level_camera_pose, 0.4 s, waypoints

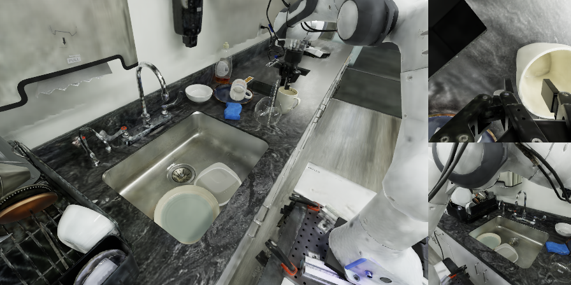R 371 421 933, 1 100 -4, 27 -4 -96, 38. Camera 542, 4 66 75, 100 -7 0
R593605483501600496527496404038

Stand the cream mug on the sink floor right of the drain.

R593610485501600497527497404038
